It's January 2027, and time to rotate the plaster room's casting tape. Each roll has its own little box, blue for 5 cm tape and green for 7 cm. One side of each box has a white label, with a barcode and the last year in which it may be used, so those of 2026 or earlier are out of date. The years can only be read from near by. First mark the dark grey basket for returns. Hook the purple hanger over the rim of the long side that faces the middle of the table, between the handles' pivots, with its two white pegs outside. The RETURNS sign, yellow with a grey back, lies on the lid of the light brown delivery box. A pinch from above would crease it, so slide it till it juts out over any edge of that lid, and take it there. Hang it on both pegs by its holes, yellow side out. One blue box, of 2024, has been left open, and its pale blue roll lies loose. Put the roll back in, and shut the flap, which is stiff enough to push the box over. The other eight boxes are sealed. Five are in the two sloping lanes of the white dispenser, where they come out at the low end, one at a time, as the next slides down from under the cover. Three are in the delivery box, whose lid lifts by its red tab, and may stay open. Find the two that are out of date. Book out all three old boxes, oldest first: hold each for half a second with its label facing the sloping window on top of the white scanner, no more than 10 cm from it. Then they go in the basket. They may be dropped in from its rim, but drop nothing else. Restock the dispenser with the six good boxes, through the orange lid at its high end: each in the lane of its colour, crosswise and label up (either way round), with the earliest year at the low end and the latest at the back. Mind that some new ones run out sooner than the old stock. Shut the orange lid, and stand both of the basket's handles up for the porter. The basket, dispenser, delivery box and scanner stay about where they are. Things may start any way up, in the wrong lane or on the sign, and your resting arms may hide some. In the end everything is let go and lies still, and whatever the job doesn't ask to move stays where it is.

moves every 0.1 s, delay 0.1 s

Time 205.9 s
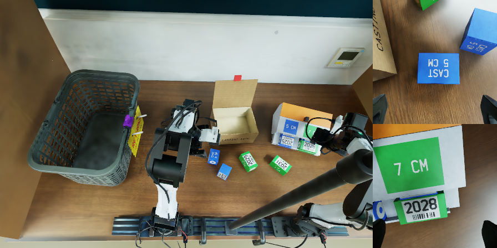C558 R654706357521587545590500457089 L533715353558581490479502402087

L502524491493502490500
L501523491493502491500
L501524492493501491500
L501523491494501491500
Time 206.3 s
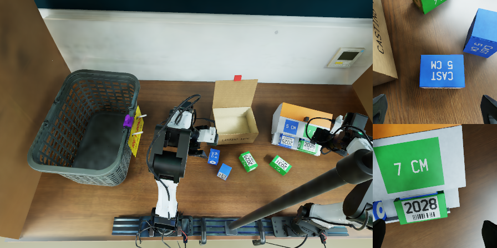C558 R654706357521587545590500457089 L534718354564576488478504403087

L501520490493501493500
L501517489493501495500
L501515489494501496500
L500515490494501497500
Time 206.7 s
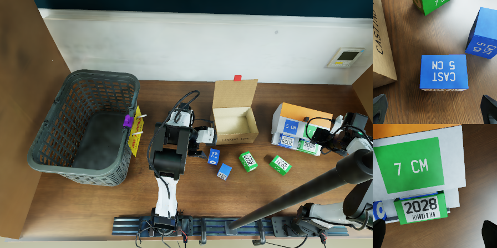C558 R654706357521587545590500457089 L534720354567573488478504403087

L500515490494501497500
L500515490494500497500
L500512491495500498500
L500507495497500498500
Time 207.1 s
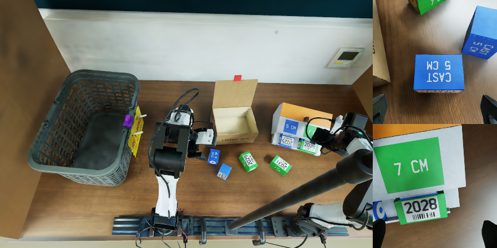C558 R654706357521587545590500457089 L534722353568572485477501403087

L500503498
hold
hold
hold
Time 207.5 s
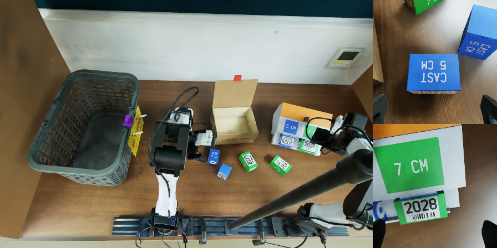C558 R654706357521587545590500457089 L534723352569570484477499403087

hold
L506505499
L512510497
L516513494
L518513491497500501500
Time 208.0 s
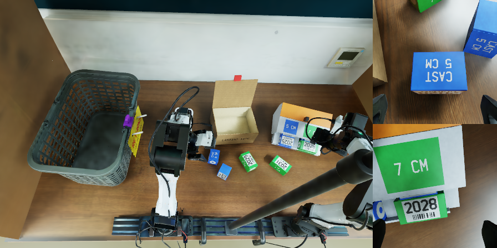C558 R654706357521587545590500457089 L534725353570570486478503403087

L519513492496500501500
L518513493496499501500
L518514493496499501500
L517514492496498501500
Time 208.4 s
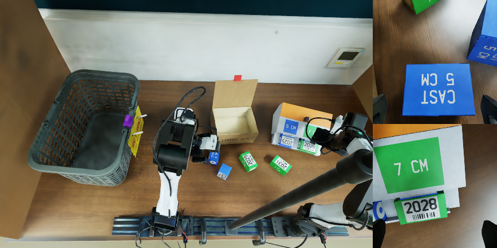C558 R654706357521587545590500457089 L540730351569571486476503403087

L513509493496498501500
L508504494495498501500
L505500496496499501495
L504500498498500501495
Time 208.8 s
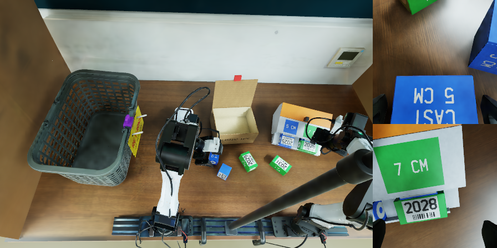C558 R654706357521587545590500457089 L543733350569570485477502403087

L504499498498500501490
L505499498498500501490
L504499499499500501490
L502499501500500500490
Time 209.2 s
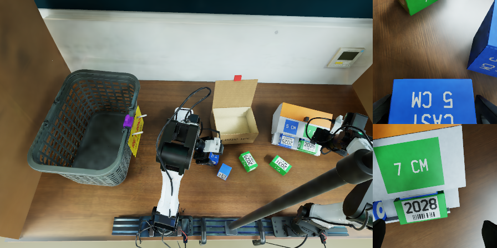C558 R654706357521587545590500457089 L543733349569570484477500403073

L501499502500499500490
L500499502500500500490
L500499501500500500490
L500499502501500500490
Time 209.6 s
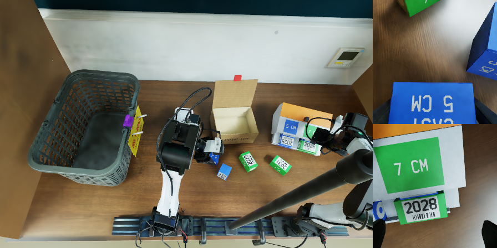C558 R654706357521587545590500457089 L544733349569570484478500403060

L500499502501500500490
L500499502501500500495
L500499502501500500495
L500489502501500500495
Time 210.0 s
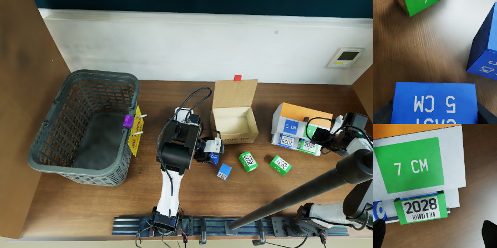C558 R654706357521587545590500457089 L544733349569570484478500403057

L500479502501500500505
L501470504
L502462507505500499500
L502466509507500499500
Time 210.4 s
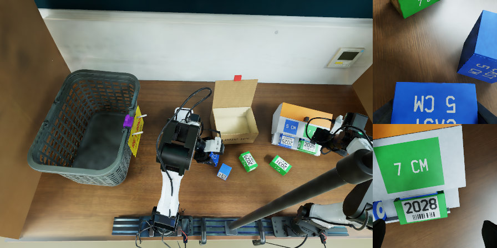C558 R654706357521587545590500457089 L543731347568571480478494403057

L502475509507500499500
L501485506505500499500
L501488503503500499500
L501488504504500499500
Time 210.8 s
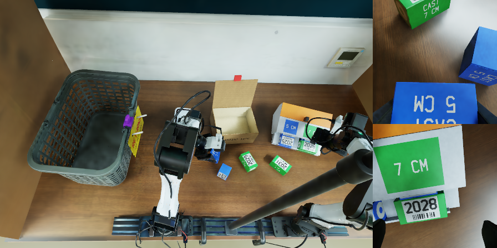C558 R654706357521587545590500457089 L543726349568571482478497403057

L501488504504500499500
L501489504504500499500
L501492504
L501496502
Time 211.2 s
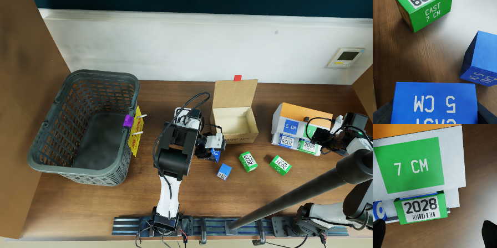C558 R654706357521587545590500457089 L544724349569571483478499403057

hold
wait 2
L493499496504503507500
L487499493508506513500
L482498491513509518500
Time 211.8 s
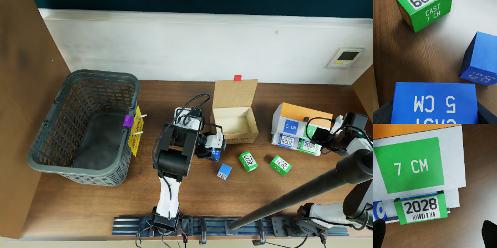C558 R654706357521587545590500457089 L543723349567573484477500403057

L478501490514510521500
L476504486513511523500
L474508483511512524500
L473509482510512525500
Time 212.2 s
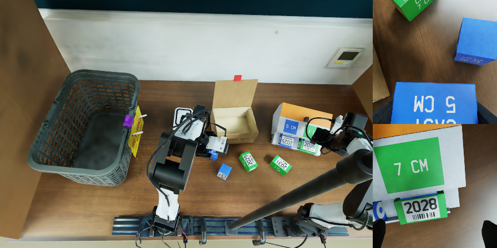C558 R654706357521587545590500457089 L539718347552585492467511406057

L473508482510512525500
L474507482511512526500
L474506483511512526500
L474507484510512527500
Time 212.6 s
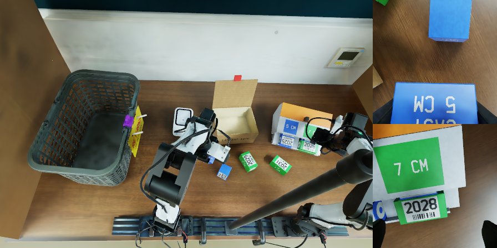C558 R654706357521587545590500457089 L535716343532595499454515412057

L474508485510512527500
L475510486511512527500
L475510486511512527500
L476511487512512527500
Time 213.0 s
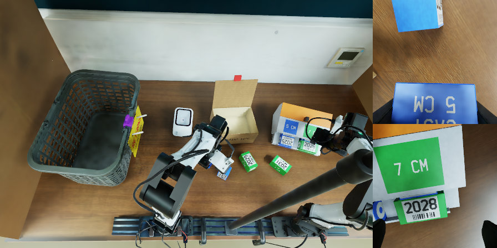C558 R654706357521587545590500457089 L532715338512599509440514421057

L477512489512511527500
L478514490513511526500
L479515493514511526500
L481518494516511525500
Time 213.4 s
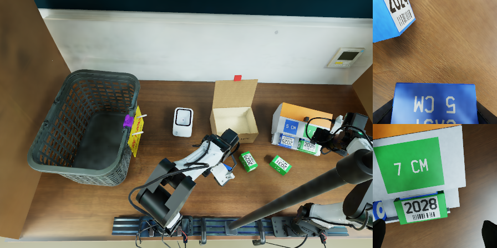C558 R654706357521587545590500457089 L530716333496598519428510431057

L482519496517511525500
L481522496516510523500
L480523498515508521500
L480526499511504517500
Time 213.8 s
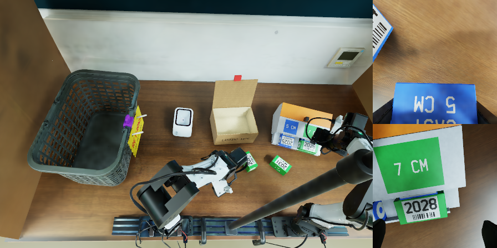C558 R654706357521587545590500457089 L530721330484592535417507445057

L480528500507501515500
L481525501504500512500
L482522500503499510500
L483520499502500509500
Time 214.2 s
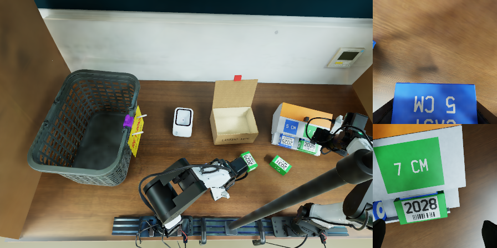C558 R654706357521587545590500457089 L529728330479587544414505449057

L483520498501500509500
L483516498501500509500
L483512498501500509500
L484510498501500509500
